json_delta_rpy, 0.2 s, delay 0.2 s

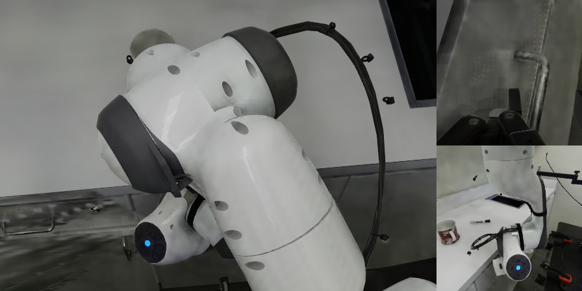R 392 5 -123, 31 -59 -75, -94 -10 -31, 44. Camera -46 164 1058, 46 -10 -88, -22 -98 0

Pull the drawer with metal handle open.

{"arm": {"position": {"x": -13.6, "y": 1.5, "z": -0.1}, "rotation": {"roll": 0.4, "pitch": 1.2, "yaw": 0.0}}}
